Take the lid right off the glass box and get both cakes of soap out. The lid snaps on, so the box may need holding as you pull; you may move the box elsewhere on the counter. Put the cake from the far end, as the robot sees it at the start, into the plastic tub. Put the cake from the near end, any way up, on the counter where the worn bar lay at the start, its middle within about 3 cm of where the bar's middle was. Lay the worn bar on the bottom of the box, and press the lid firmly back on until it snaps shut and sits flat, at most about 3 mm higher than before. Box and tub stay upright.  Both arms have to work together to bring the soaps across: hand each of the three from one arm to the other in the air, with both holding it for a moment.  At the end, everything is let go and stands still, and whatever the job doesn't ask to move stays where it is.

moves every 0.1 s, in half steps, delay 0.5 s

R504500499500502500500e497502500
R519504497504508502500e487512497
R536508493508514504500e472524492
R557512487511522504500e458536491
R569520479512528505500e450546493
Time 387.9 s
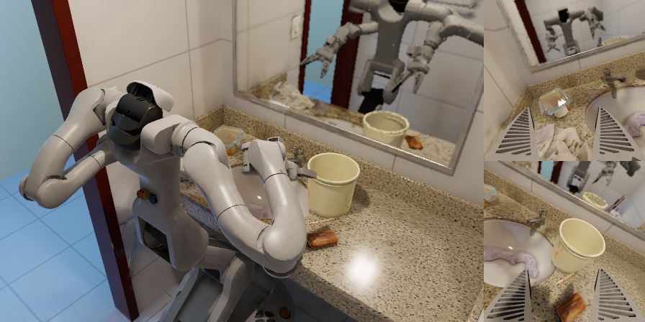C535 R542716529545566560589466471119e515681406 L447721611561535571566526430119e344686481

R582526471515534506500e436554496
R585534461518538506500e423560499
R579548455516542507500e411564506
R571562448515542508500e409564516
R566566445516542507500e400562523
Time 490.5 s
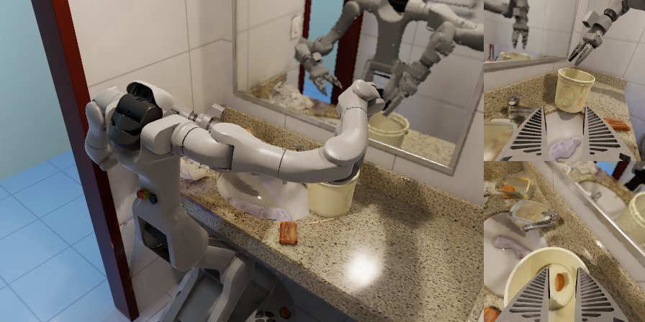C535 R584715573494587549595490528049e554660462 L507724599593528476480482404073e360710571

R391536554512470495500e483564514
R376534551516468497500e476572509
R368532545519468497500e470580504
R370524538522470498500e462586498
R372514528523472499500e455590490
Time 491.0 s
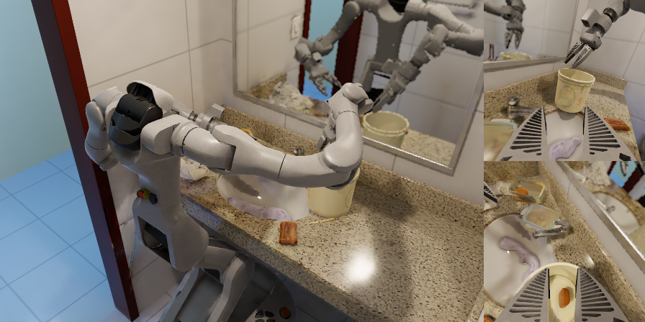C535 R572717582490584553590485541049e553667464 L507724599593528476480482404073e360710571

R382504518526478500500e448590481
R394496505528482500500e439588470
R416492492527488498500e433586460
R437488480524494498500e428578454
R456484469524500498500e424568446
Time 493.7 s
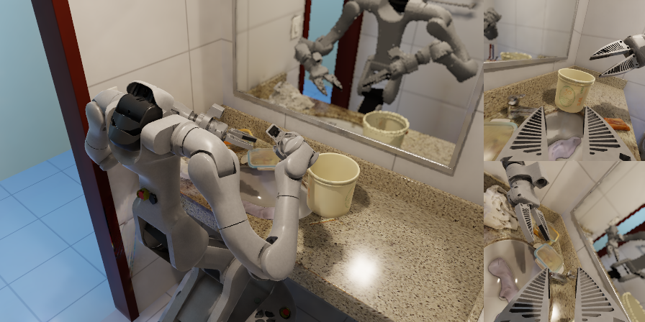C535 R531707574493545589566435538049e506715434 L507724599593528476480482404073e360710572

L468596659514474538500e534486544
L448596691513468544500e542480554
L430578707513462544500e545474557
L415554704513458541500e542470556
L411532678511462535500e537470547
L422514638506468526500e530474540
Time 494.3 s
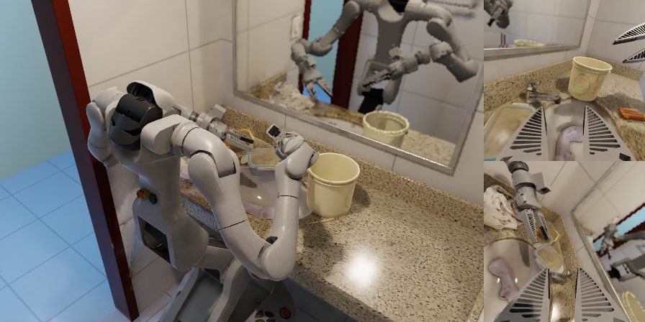C535 R531707574493545589566435538049e506715434 L504736615589542486492484402073e363708576

L451502582503480516500e520482525
L481498534502492506500e509492511
L499498508
hold
hold
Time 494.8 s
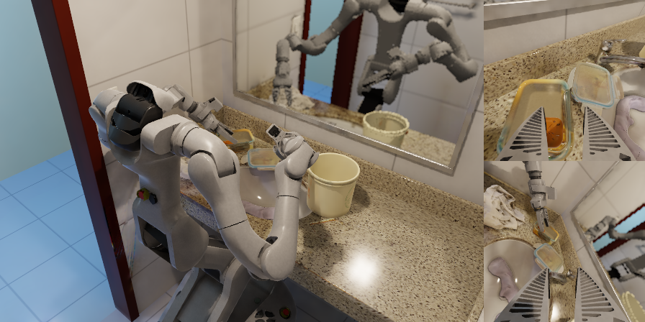C535 R531707574493545589566435538049e506715434 L484754662568571518528498404073e372703587

hold
R500500500500500500540 L503508500497502505500
R500500500500500500540 L503518500496506511500
R500500500500500500534 L501518504496506514500
R500500500500500500516 L499518508497506515500
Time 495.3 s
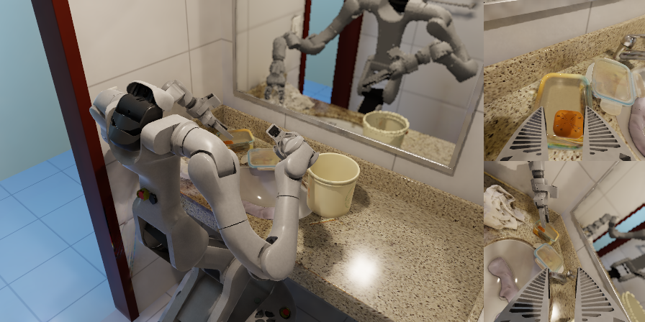C535 R531707574493545589566435538049e506715434 L480754670563574523534500406073e375701590

R500500500500500500508e505492488 L499516511497504513500e514460533
Re506490485 L501512510499504508500e509466526
R497504500 L499510508
L504512505
L504510499
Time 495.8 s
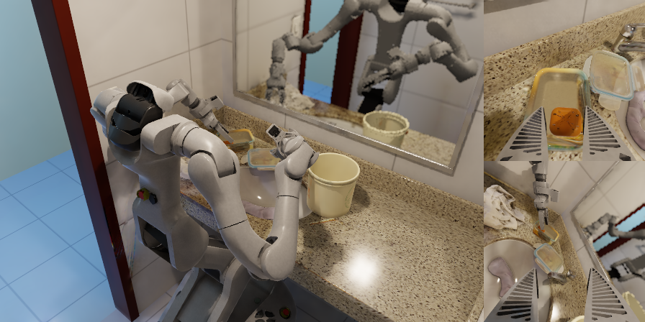C535 R531707574493545589566435538095e507715434 L481758668558580517529500404073e377697594

L503504497
L500512497
L500520497
L500526497
L502524499
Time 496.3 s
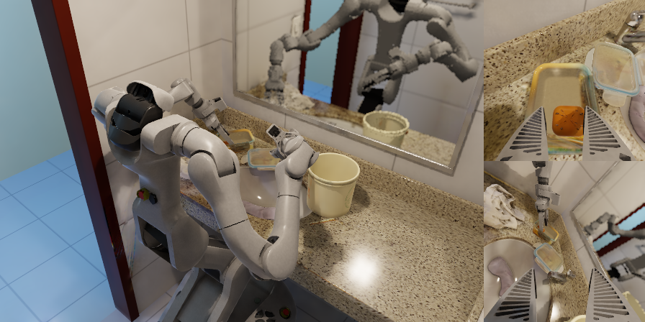C535 R531707574494545589566435538099e507714433 L481762670554583516527501404073e379692598

L499526498
L495534497e499500498
L492532496497498503495e498498501
Re504494492 L490522498498498504495
Re504494492 L498502501501500502490
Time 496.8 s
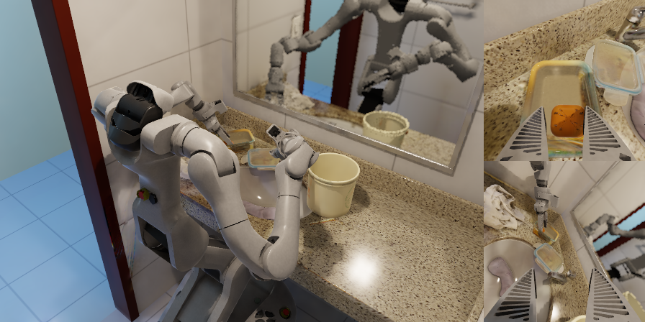C535 R531707574493545589566435538099e508714433 L482765669555582516527501404073e380693598

L498502501500500500490
L498502501500500500495
L498500501500500500495
L499488498500500500495
L499476498500500500505
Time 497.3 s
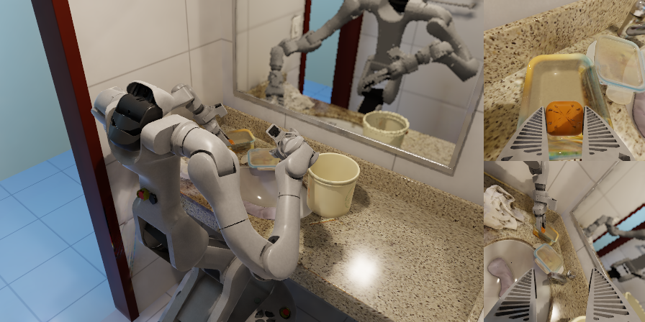C535 R531707574493545589566435538099e508713432 L481769669554583515527500404070e379694597

L500468500
L503474503
L503474500
L503472497500498497500
L502468499
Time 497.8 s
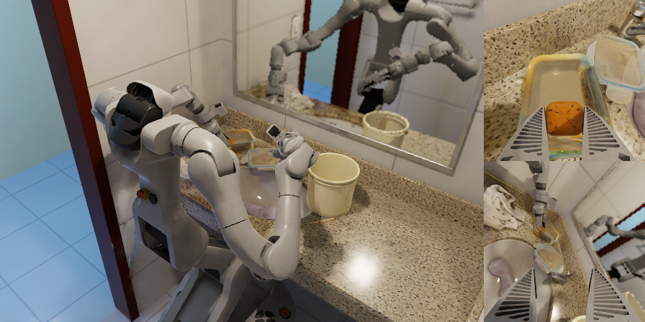C535 R531707574493545589566435538099e508713432 L481768669554583515527500404070e379693598

L502472499502500496500
L503476497
L501480494501498494500
L502482493501498492500
L502486493502498493500
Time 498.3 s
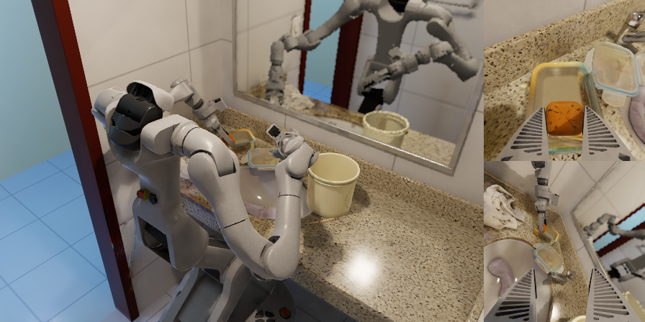C535 R531707574493545589566435538099e508713432 L481762669554582516528500404070e378692598

L504488492501498494500
L502486493501498494500
L502488493501498494500
L502490493501500494500
L503492495502500496500
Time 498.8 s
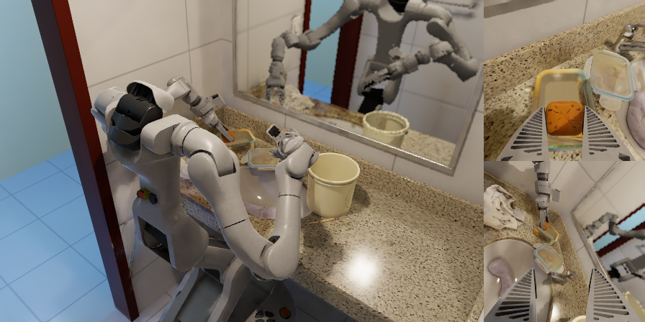C535 R531707574493545589566435538099e508713432 L481756669558580518530501404070e376693597

L503490497502500496500
L503492497
L502492496500500497500
L503492497502498496500
L503492497
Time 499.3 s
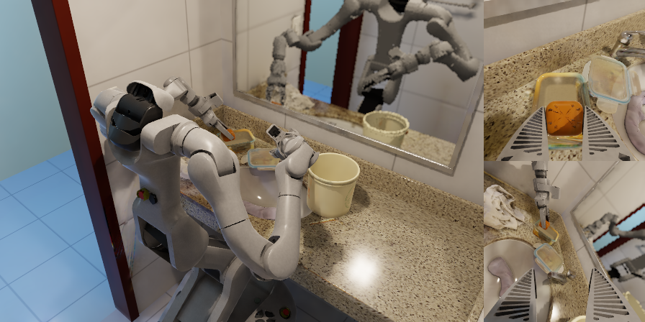C535 R531707574493545589566435538099e508713432 L481753668561577520531500405070e373695594

L503494495500500497500e491500495
L500492497499500496500
L498492501
L502492499502500496500
L503492497
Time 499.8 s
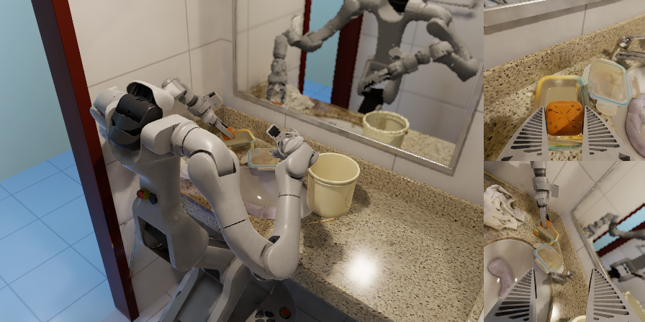C535 R531707574493545589566435538099e508713432 L481751668562575522532501405070e372697593

L503494497
L503492497502500496500
L503490497
L503494495
L503492497500498497500
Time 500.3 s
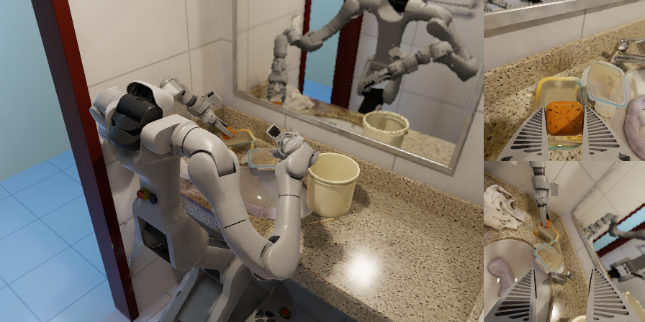C535 R531707574493545589566435538099e508713432 L481750667564574522533500405070e371697592

L502494499
hold
hold
hold
hold
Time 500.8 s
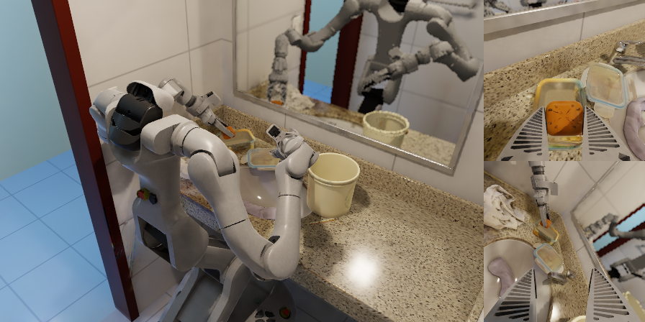C535 R531707574493545589566435538099e508713432 L481749667565572523533500406070e370698591

hold
hold
hold
L519506479500504497500e502510493
L569514424501512492500e512534474
L630514347500522482500e526564444
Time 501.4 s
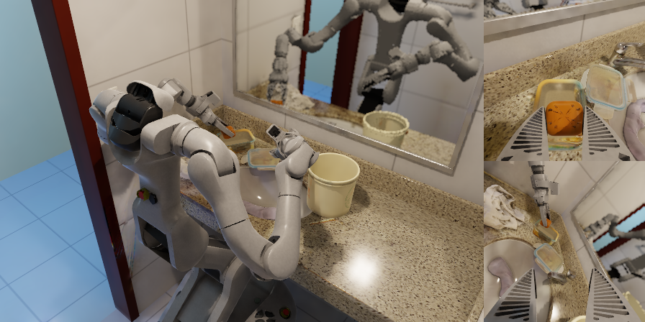C535 R531707574493545589566435538099e508713432 L481748667565572523534500406070e371700589

L674492277499528467500e535588414
L683448241496526454500e538594383
L665394238492520447500e540588363
L629346270490510444500e539572356
L587324326488500445500e534550365
L547338385487496453500e526532387
L520392439491496471500e517516426
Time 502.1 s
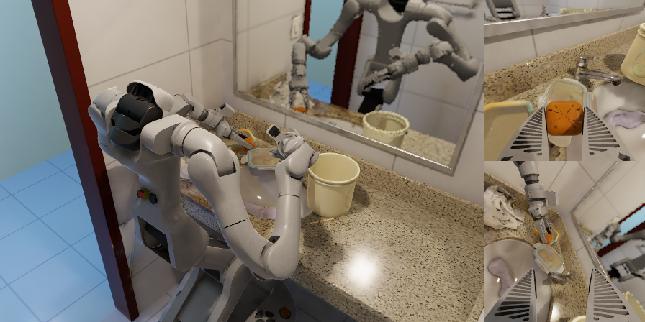C535 R531707574493545589566435538099e508713432 L508747634579559514520497402070e375711577

L506454476495498488500e507506468
L502488493
L502498496
hold
hold
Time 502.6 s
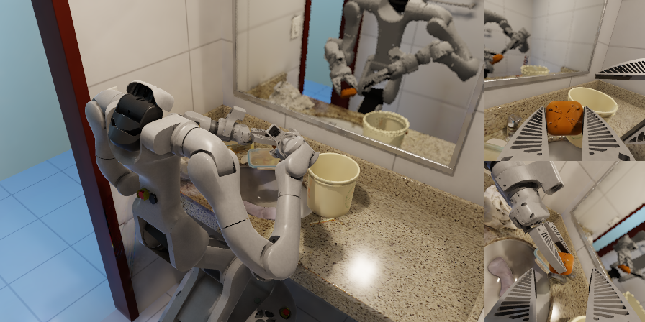C535 R531707574493545589566435538099e508713432 L532712591597522507511483402070e383725549

hold
hold
hold
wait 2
R500504518501502502500e502502509
R499518555e517506530
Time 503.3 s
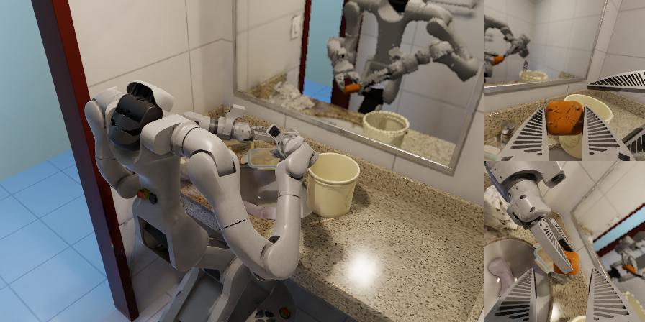C535 R531707574493545589566435538099e509713433 L532708589598519507511481402070e384726545

R503528581e530504545
R511518566502502496500e529500538
R513502531503502495500e514498517
R508496509
R501498504
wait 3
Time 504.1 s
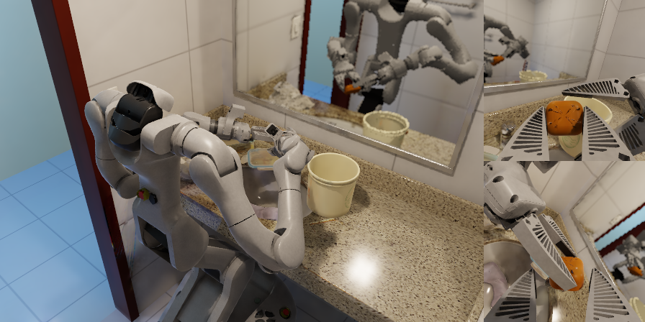C535 R531712587494545589567436537099e512714439 L532708589598519507511481402070e384726545

hold
R500500500500500500494
R500500500500500500494
R500500500500500500488
R500500500500500500488
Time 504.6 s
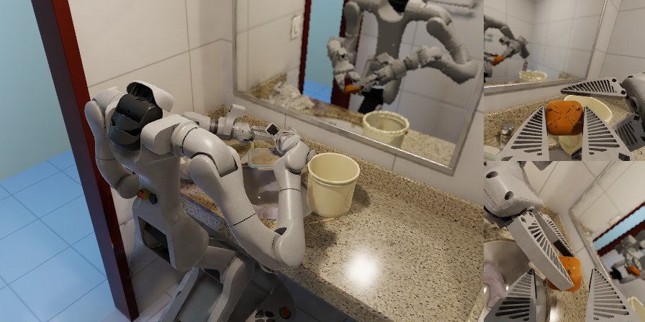C535 R531712587494544590567435536099e513714439 L532708589598519507511481402070e384726545

R500500500500500500488
R500500500500500500488
R500500500500500500488
R500500500500500500488
R500500500500500500488
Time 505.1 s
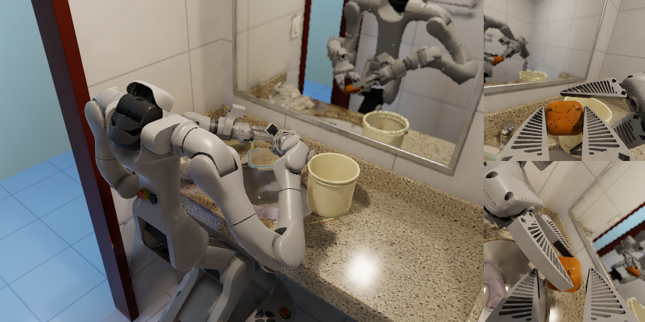C535 R531712587494544590567435536085e513714439 L532708589598519507511481402070e384726545

R500500500500500500488
R500500500500500500494
R500500500500500500494
R500500500500500500494
R500500500500500500504
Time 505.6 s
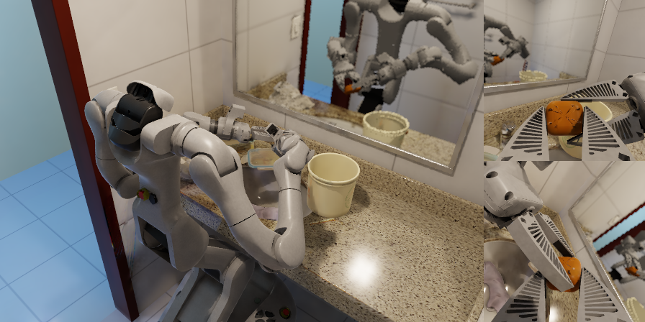C535 R531712587494544590567435536063e513714439 L532708589598519507511481402070e384726545

hold
hold
L500500500500500500514
L500500500500500500512
L500500500500500500508
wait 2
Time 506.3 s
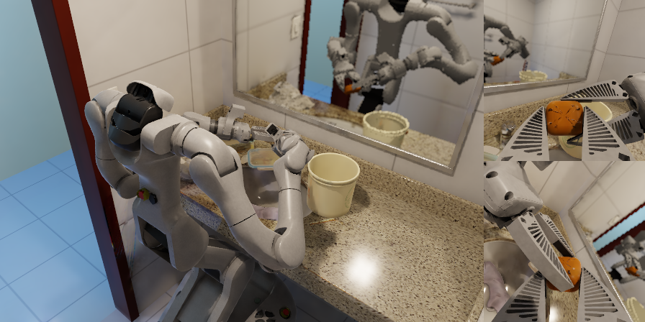C535 R531712587494544590567435536062e513714439 L532708589598519507511481402070e384726545

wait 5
L477498501e482500491
L438490497e454498476
L428490492e447496474
L461500491e466496484
L488504495
L497504500
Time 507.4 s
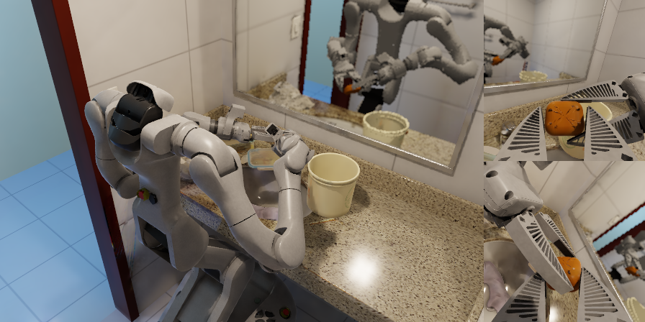C535 R531712587494544590567435536062e513714439 L532707589598518507511481402081e384726545

hold
hold
hold
hold
hold
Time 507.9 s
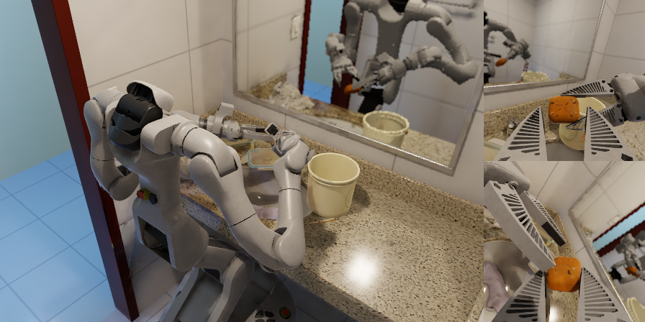C535 R531712587494544590567435536062e513714439 L522706588598518507511482402081e377726542

hold
R500510497498500504500e497500497
R501538486495500509500e491500489
R503574469489498522500e481500477
R507604450487498531500e473500465
R513622432486500540500e467496454
R515630412489502546500e461492447
R525624393493508550500e457488442
R537612373497514549500e454484439
R551598358500520547500e453480437
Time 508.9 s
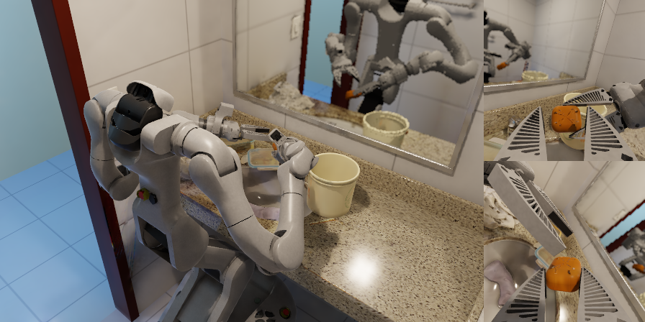C535 R532721584489547588572443539062e510713436 L522706588598519507511481402081e377725542

R567584346503528541500e456474438
R579566338507532533500e459472441
R583552334506534526500e461470447
R582538338504534517500e466470453
R572526355503530510500e472472461
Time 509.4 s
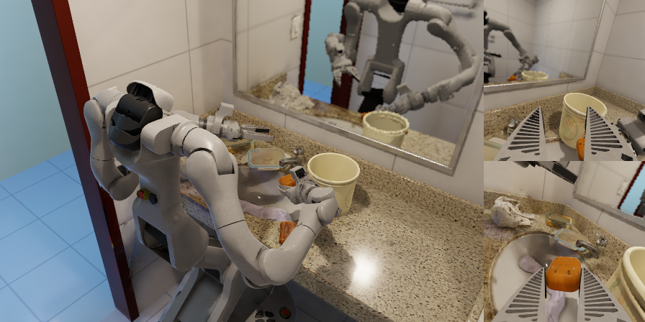C535 R540749559476544587590478536062e502711423 L522706588598519507511481402081e377725542

R552518384502524506500e479478471
R532508426500514503500e487486482
R513502469501506502500e494494492
R504498492
hold
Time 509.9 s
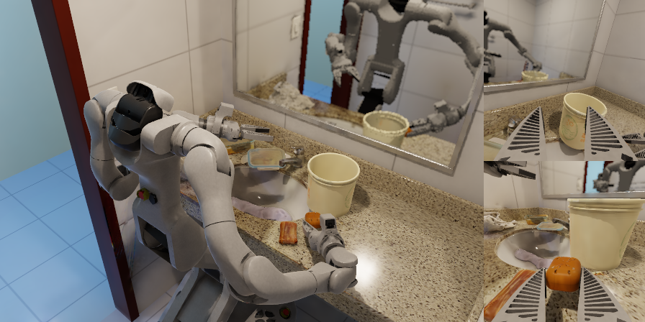C535 R560761521492534594600498509062e493705411 L522706588598519507511481402081e377725542

R502496499
hold
hold
hold
hold
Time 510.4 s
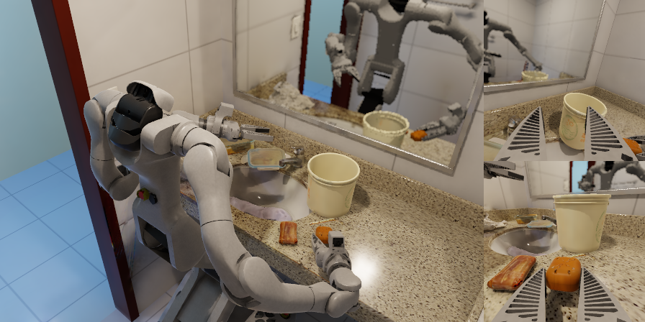C535 R566763509500534594600500500062e490702408 L522706588598519507511481402081e377725542

hold
R499510506
R501520510
R502516512
R503516513
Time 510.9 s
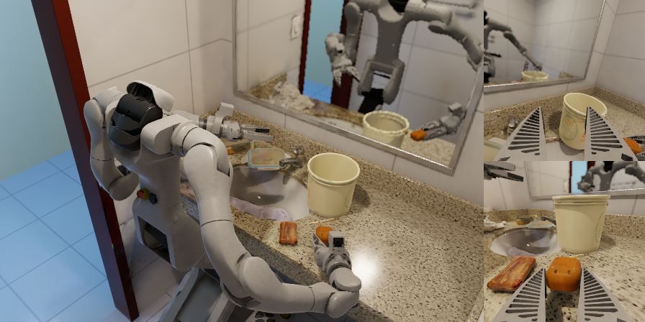C535 R566763509500533594600500500062e490702408 L522706588598519507511481402081e377725542

R502524514
R503518510
R505516512e508504506
R502522514e509506511
R507514512
R509502508499500498525
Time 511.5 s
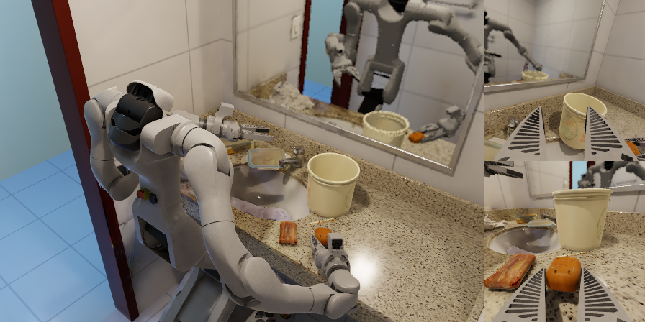C535 R565767511499533594600501500062e491704410 L522706588598519507511481402081e377725542

R504500505499500498525
R501502502499500498517
R502506499
R500506500
R500502500
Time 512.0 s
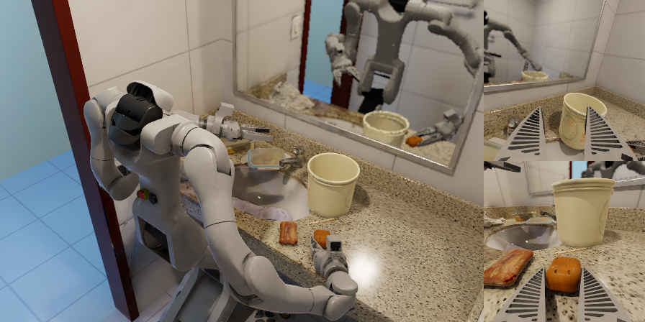C535 R565771513500533594600501500066e492706412 L522706588598519507511481402081e377725542

hold
R499490496
R501478492
R502476490
R499476490
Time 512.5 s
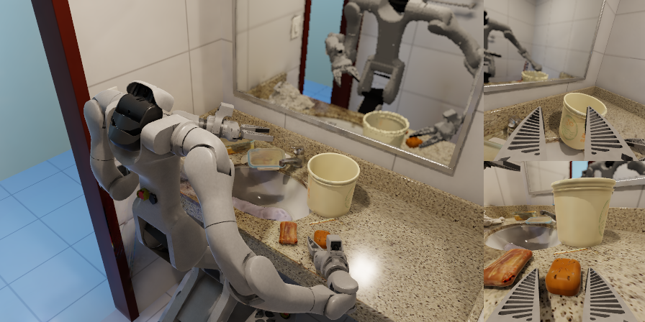C535 R566771513500533594600500500085e493706412 L522706588598519507511481402081e377725542

R499474490
R501472489
R501472489
R498472488
R498472488
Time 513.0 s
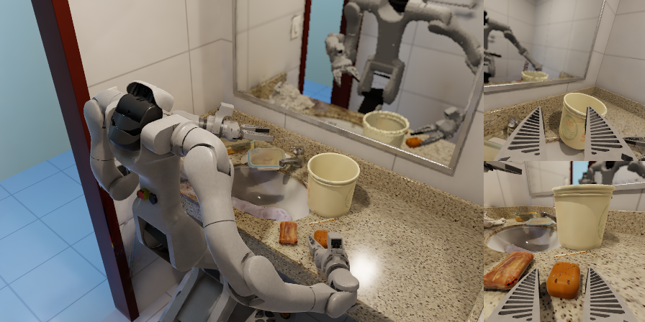C535 R566767512500534594600500501085e492704410 L522706588598519507511481402081e377725542

R499476490
R499488496
R499496498
hold
R503496500
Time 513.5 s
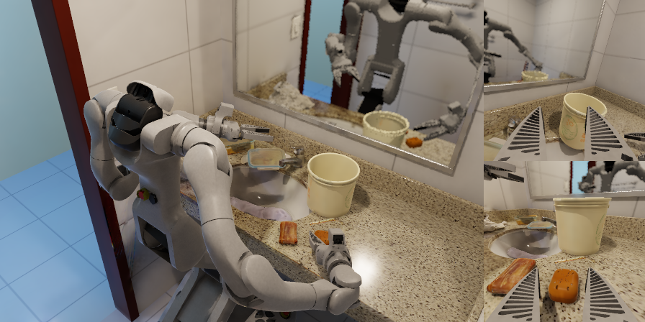C535 R566760510500534594600499501085e491700406 L522706588598519507511481402081e377725542

R503496500
hold
hold
hold
R498500504e499500498
R489502512498502504500e493496495
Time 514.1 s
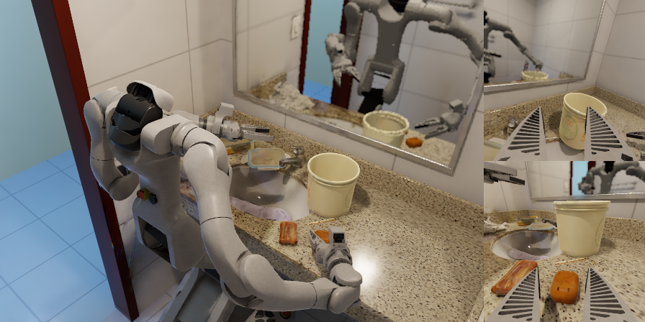C535 R565758509500534594600500501085e491698404 L522706588598519507511481402081e377725542

R475504523494502508500e487494490
R462508529488500510500e478490487
R447514531485500510500e476488484
R439516530482502510500e471484480
R431518524476502509500e466480478
R430518516473502505500e466478478
R430516506472502500500e465476477
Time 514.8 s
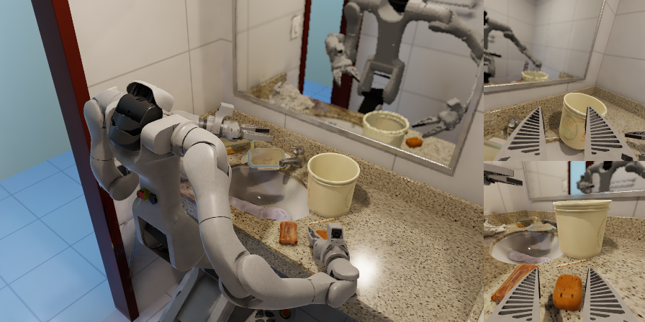C535 R563758512500536593600503499085e489697403 L522706588598519507511481402081e377725542

R435512494472504497500e466474478
R443508485472504495500e468474480
R452506480474502493500e473478483
R464502478478502492500e477482488
R475500479484502493500e481484490
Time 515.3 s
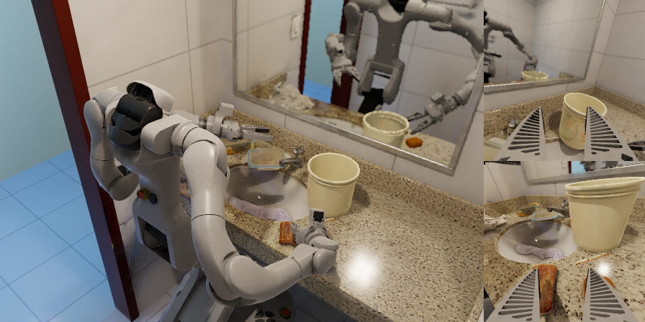C535 R549760519499553585600509496085e483693398 L522706588598519507511481402081e377725542

R486500486491502495500e486490493
R496502493e493496498
R502502496
R505502496
R505502496
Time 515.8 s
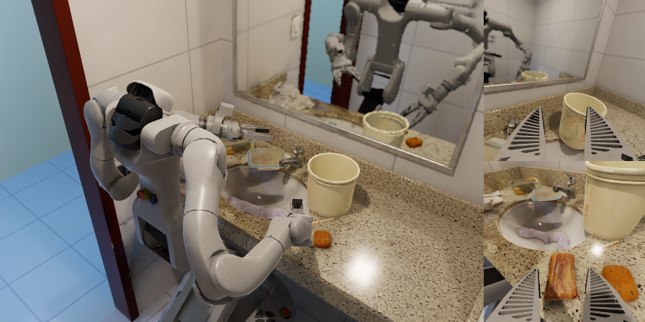C535 R537761516504569572600502492085e477688394 L522706588598519507511481402081e377725542

R505502496
hold
hold
hold
hold
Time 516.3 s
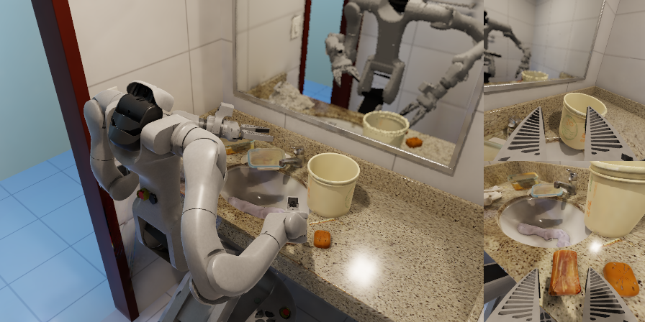C535 R535761515506571570600501491086e475686394 L522706588598519507511481402081e377725542

R501512504500502500509
R501522510500502500509
R500520513500500500506
R503520516
R500524516
R500518513
R502518512
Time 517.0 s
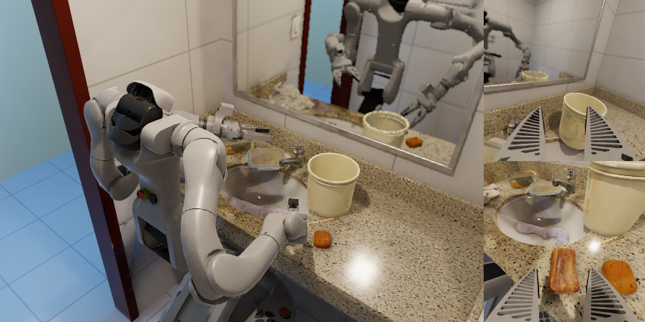C535 R536763515507571570600500490091e475687394 L522706588598519507511481402081e377725542

R502522514
R502516512
R502506509502500499491
R499500506500500500491
R497500505501500502483
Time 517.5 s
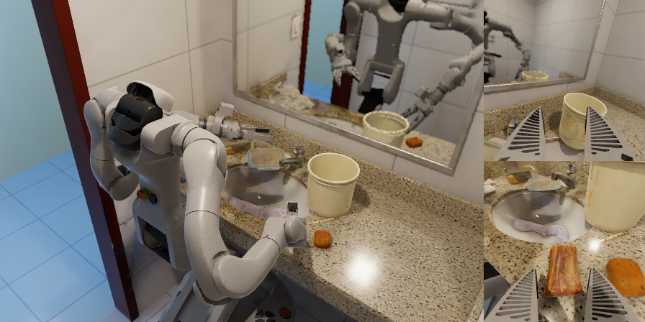C535 R536768517507572569600500490094e476689395 L522706588598519507511481402081e377725542

R497498505501500502483
R497498505501500502483
R495498504501500502483
R495500504501500502483
R497500503500500500491
